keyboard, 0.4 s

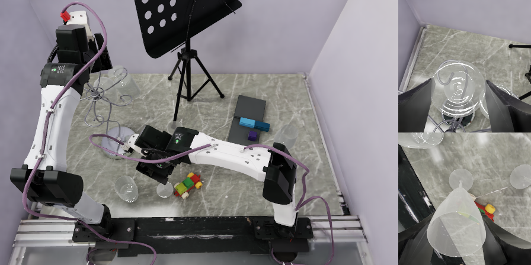R -110 794 333, -44 89 15, 33 0 94, 53. L -317 577 609, -20 44 88, 97 -1 22, 69. Camera 966, 2 85 52, 100 -2 0

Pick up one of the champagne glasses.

R> w1 x19 L> d2 r1 w15 x15
